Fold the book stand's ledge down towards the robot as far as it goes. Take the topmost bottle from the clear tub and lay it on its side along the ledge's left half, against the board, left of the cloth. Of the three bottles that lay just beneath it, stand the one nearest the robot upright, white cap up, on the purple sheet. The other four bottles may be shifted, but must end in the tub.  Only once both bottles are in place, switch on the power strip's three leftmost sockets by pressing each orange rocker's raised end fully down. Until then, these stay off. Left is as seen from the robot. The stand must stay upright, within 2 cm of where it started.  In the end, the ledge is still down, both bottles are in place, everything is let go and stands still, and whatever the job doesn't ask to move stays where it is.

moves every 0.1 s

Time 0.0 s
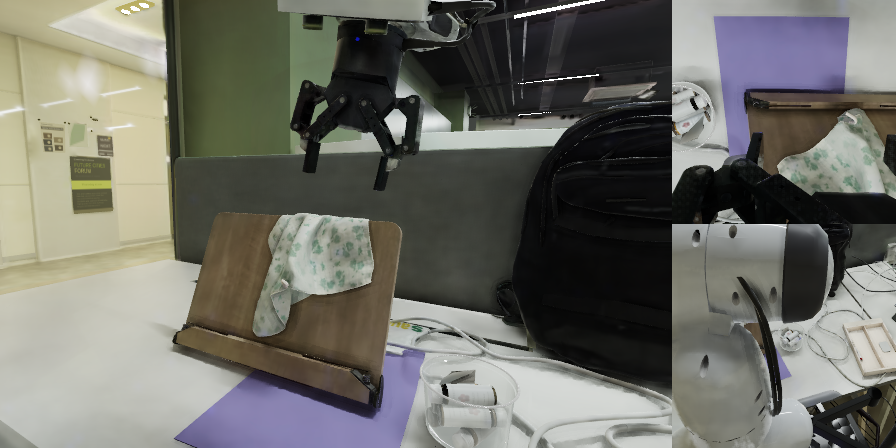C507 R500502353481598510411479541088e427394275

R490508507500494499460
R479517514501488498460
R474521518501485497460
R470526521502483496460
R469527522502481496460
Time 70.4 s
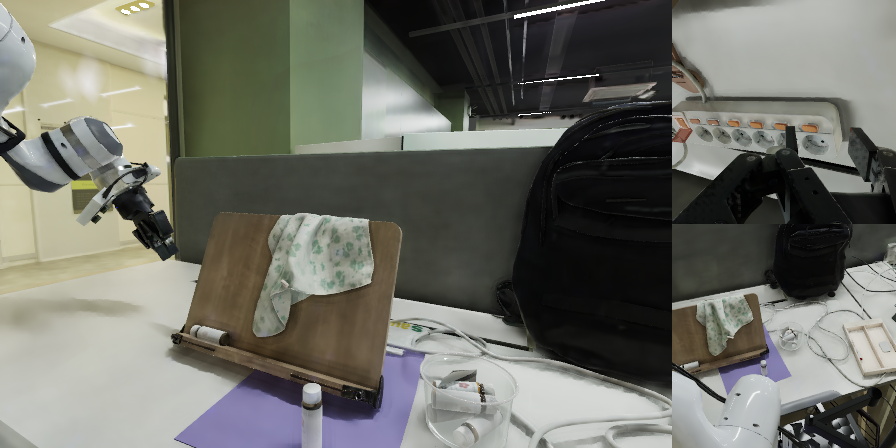C507 R403546455553585504431540561044e384450340

R535527533514509499500
R533527531514508499500
R524524524510506499500
R519523521509505499500
R516521519508504499500
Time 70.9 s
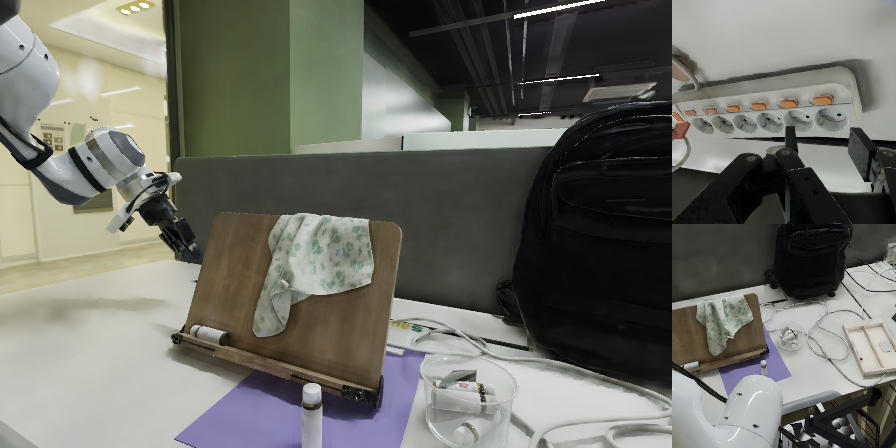C507 R414549462555583510437533570044e388454343

R515521519508504500500
R514521518507504500500
R513521516506503500500
R512520515506503500500
R510520514506502500500
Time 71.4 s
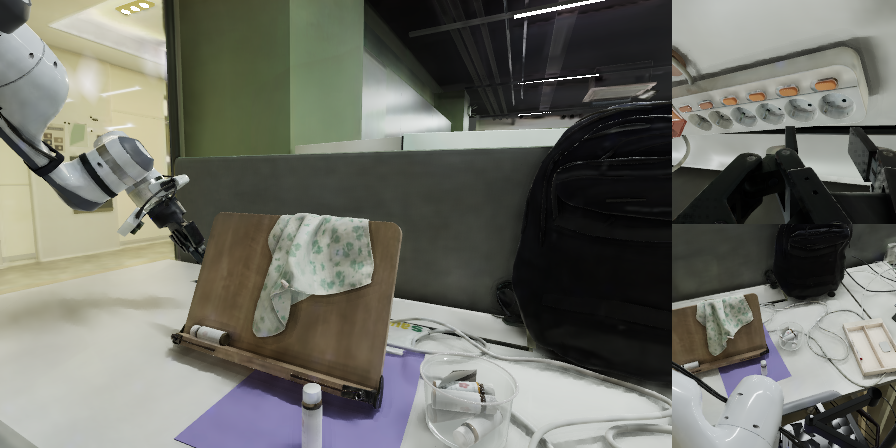C507 R418551465555582513439529574044e389456344

R510520514505502500500
R510520513505502500500
R508519512505502500500
R506519511504502500500
R504518509503501500500
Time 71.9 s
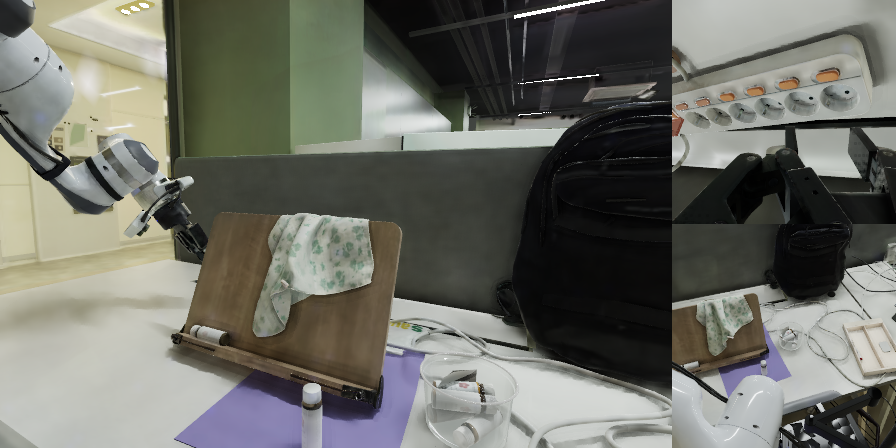C507 R421551467556582515441527576044e390458344

R502517509
R502517508
R502517508
R502516507
R501512506
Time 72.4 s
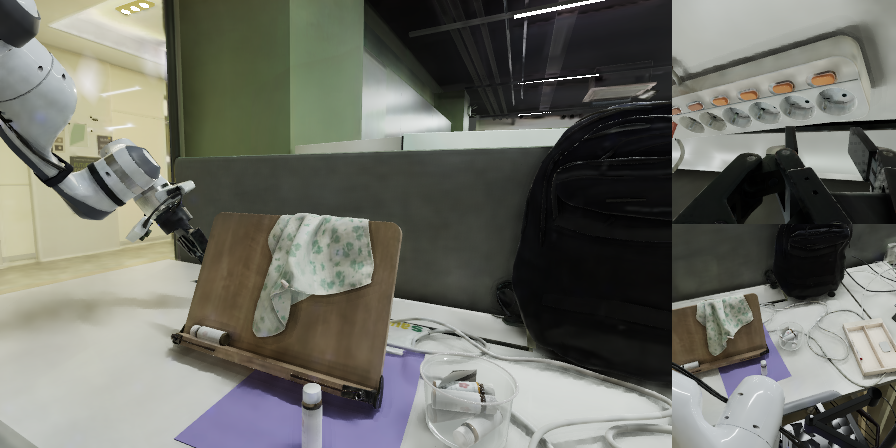C507 R421555468556582516441526577044e390460345

R500507504
R499501503
R499497501
R499496500
R500497498
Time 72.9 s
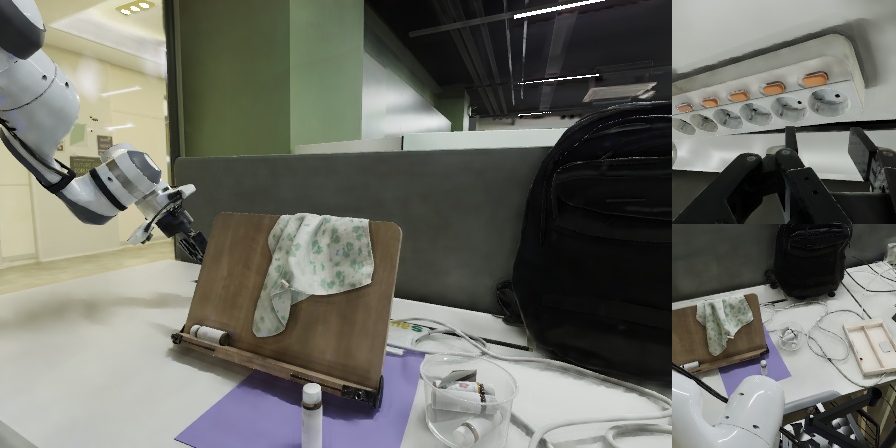C507 R421556470556581517441525577044e391463346

R501499497
R501499496
R501499496
R500499496
R500499496
R500499496
R499505494499501500460
R499510492499501500460
R498510492499500500460
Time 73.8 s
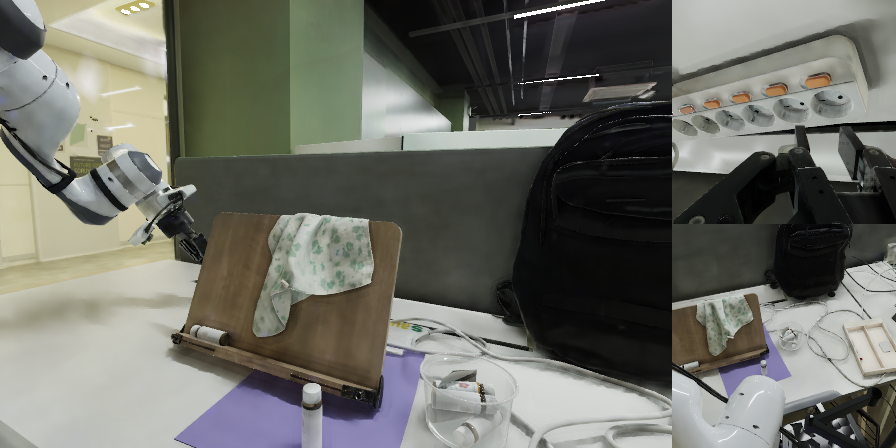C507 R422557469556581516441525577025e391463346

R497513493500500500470
R495514494500500500480
R495514496501500500491
R495512498
R496513500
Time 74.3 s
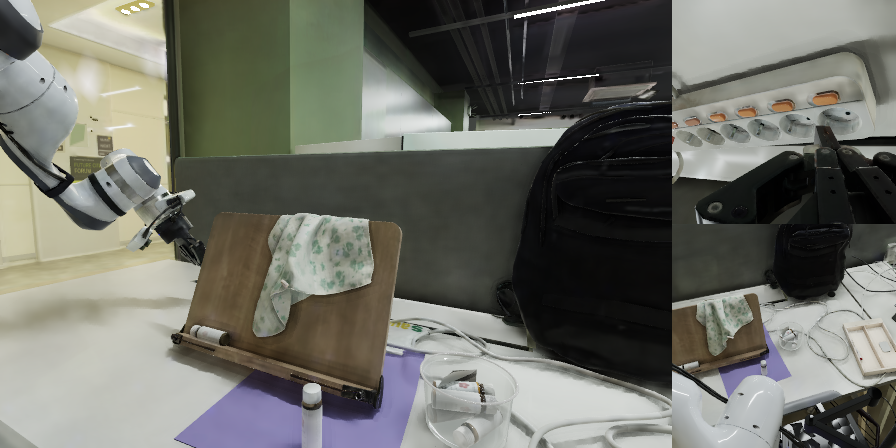C507 R422560467556581514442527577000e390463345

R496514501
R496515502
R496514502
R496512503
R496509504
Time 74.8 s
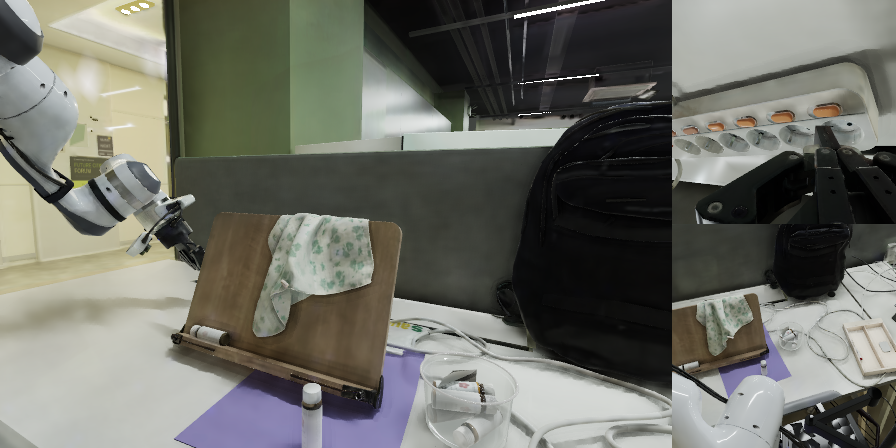C507 R422563466557581514442527577000e390465346

R495507504
R495506504
R495505504
R495505504
R496505503
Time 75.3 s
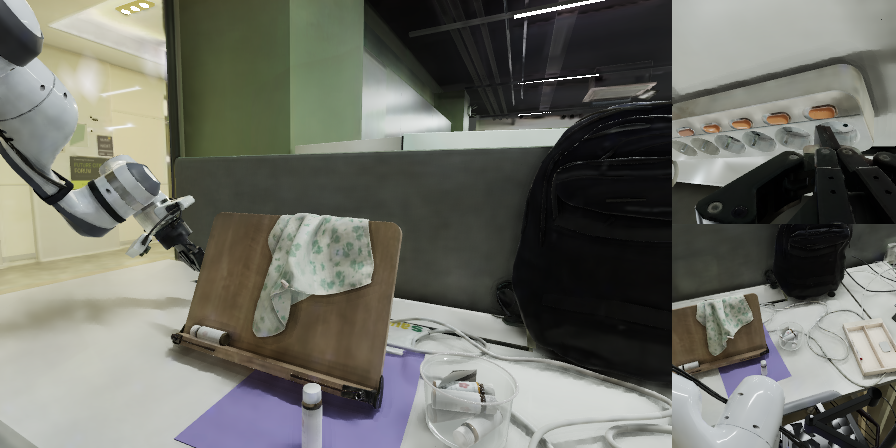C507 R421563467556581515442526577000e390465346

R498504502
R499502501
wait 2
R500501500
R500504500
R500507499
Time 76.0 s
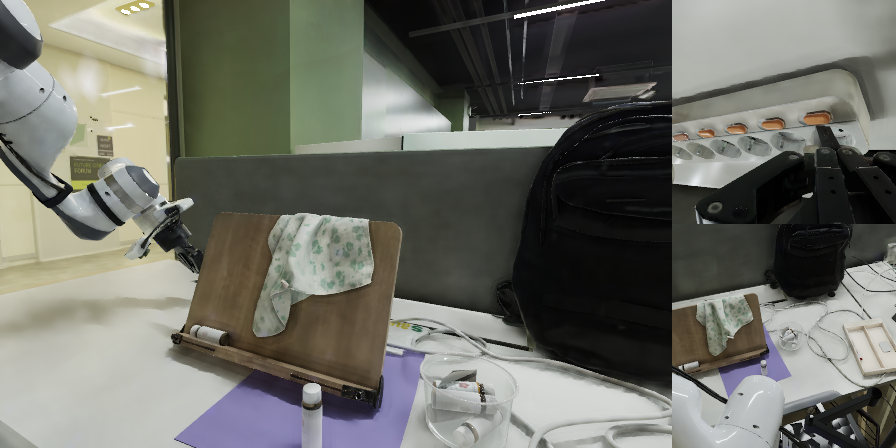C507 R421565467556581516442525577000e390466346

R500509499
R500510499
R499510500
R499507500
R499504501
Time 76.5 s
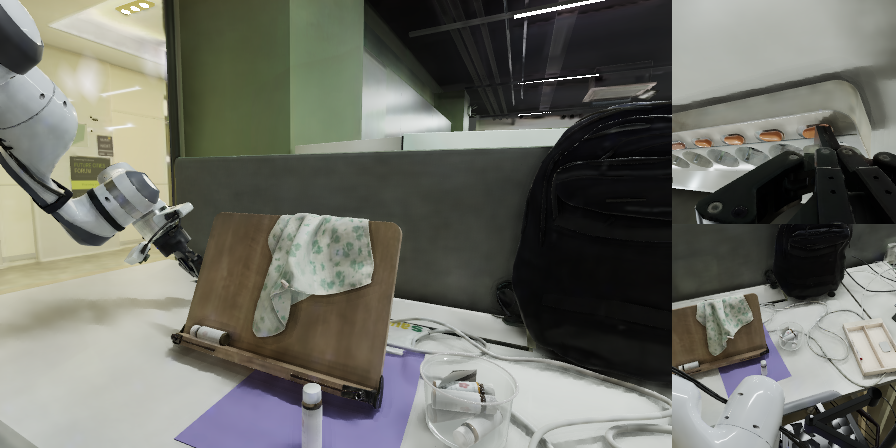C507 R421567466556581516441525577000e390467346

R499503501
R500503501
R500503501
R500503501
R500503501
R500503501
R500503500
R501502500
R502502499
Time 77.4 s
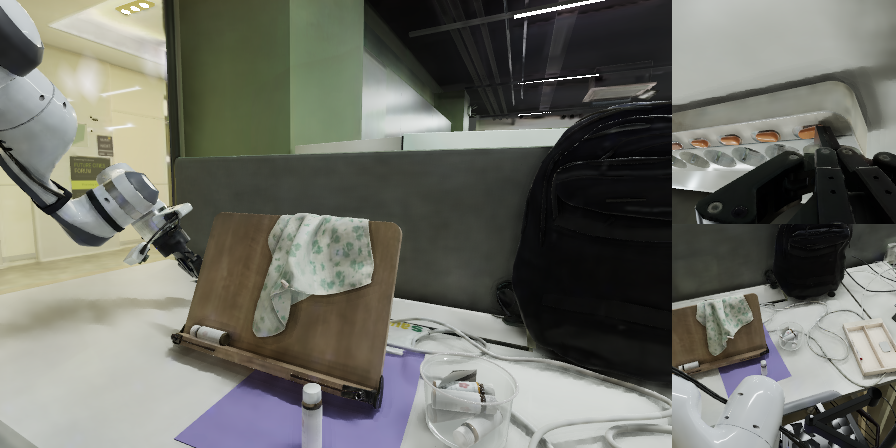C507 R420568467556581517441525577000e390467346

R502502499
R502502499
R502497499
R501492499
R501488499
R501483499
R501478499
R502473499
R508472496
R515473492
R521477487
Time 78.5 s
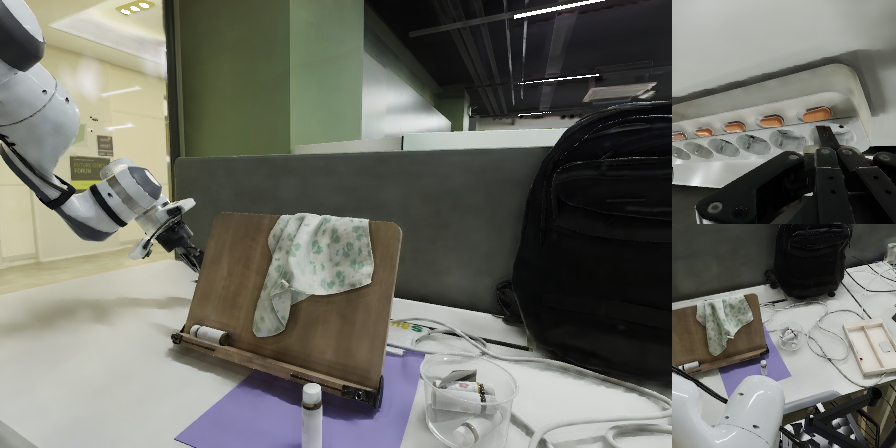C507 R423564468556581517442524578000e390466346

R523481485
R519483486
R515487487498497500500
R512489488498497500500
R509490490498496500500
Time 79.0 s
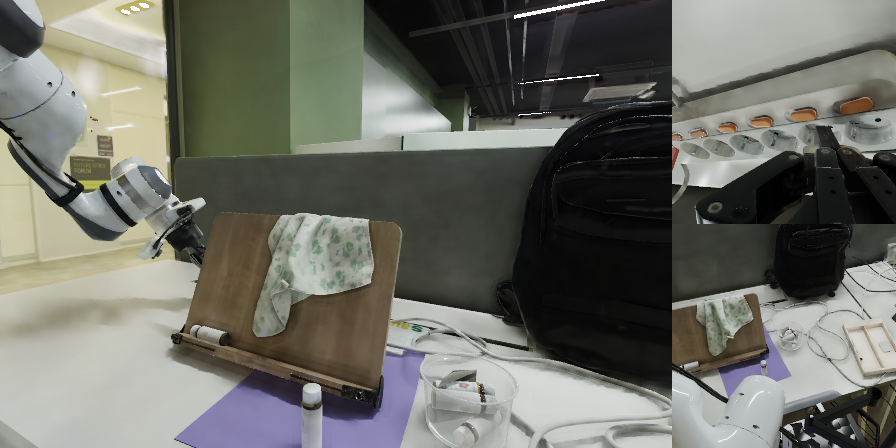C507 R429564465556581515444524579000e391463346

R507489491499496500500
R505490493499496500500
R503491494499497500500
R501493494499497500500
R500493495499497500500
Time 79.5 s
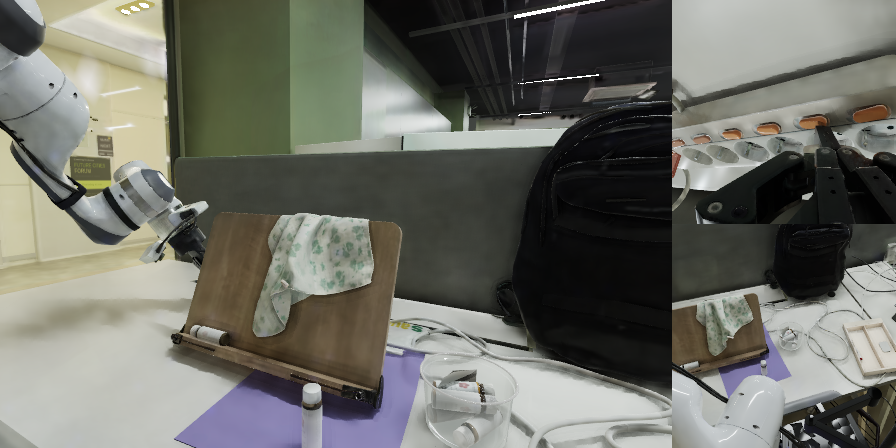C507 R431566464556581515444525579000e391462346

R499492496499497500500
R499491497499497500500
R498490498499496500500
R498490498499496500500
R498490498499496500500
R499490497
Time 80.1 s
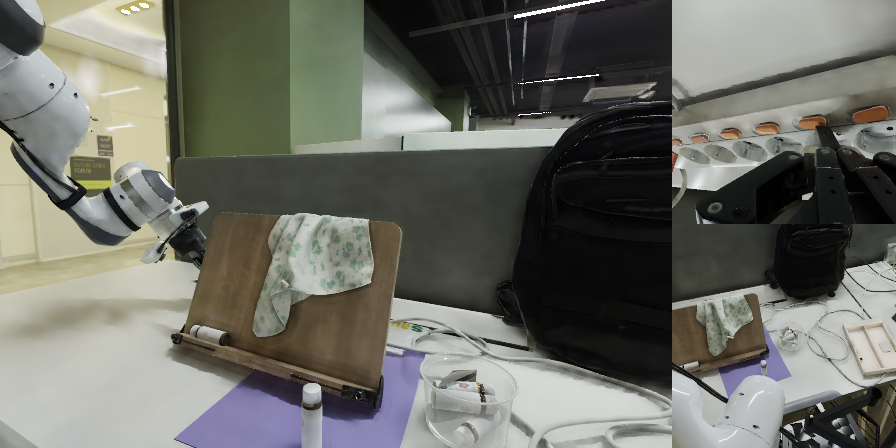C507 R431566464556581516442525578000e391462346

R499491495
R499493495
R499495496
R500498498
hold
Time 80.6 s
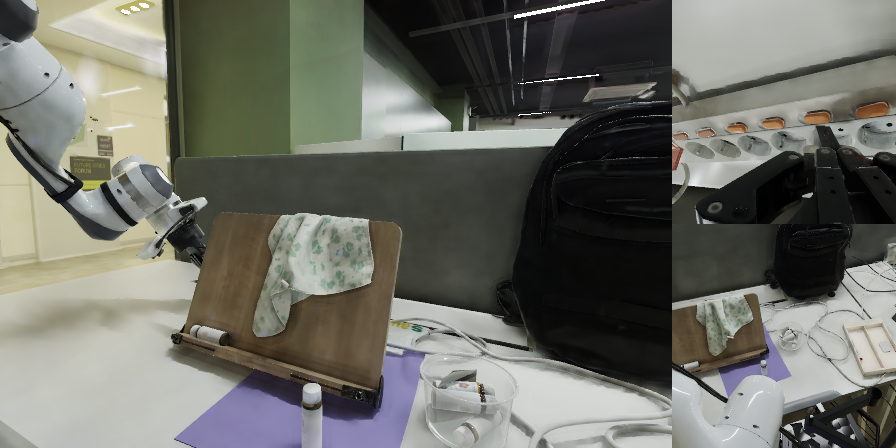C507 R430564462555582516441525577000e390459345

R502501501
R502501502
R502500502
R501500502
R501500502
R501500502
R501501502
R500501502
R500501502
R500504502
R500507501
R499510501
R499512501
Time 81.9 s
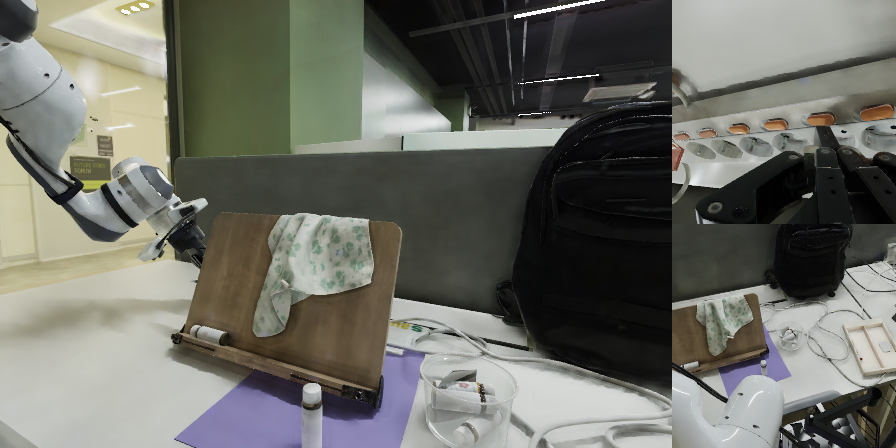C507 R431565462556582516441526576000e390459345

R499514501
R498514501
R498511501
R498508502
R498507502
R498507502
R498507502
R498507502
